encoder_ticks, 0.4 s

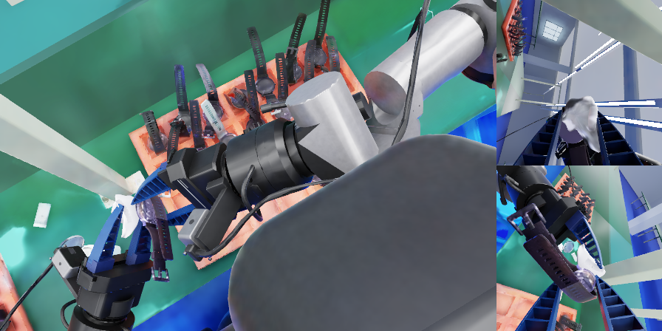R joints -61 -55 63 -144 142 -45 77, 263 105 310, 22 83 -51, 74 20 65, 43. L joints 31 25 -1 -117 -34 -57 -82, 269 133 306, 63 -71 31, 12 49 87, 43. Camera 129 26 897, 19 -12 -97, -52 -86 0
1356,1423,2759,414,3665,1533,2927,43,2399,2336,2038,721,1657,1405,1120,43

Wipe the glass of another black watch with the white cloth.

1354,1423,2757,414,3665,1536,2926,0,2389,2315,2014,760,1641,1388,1149,0
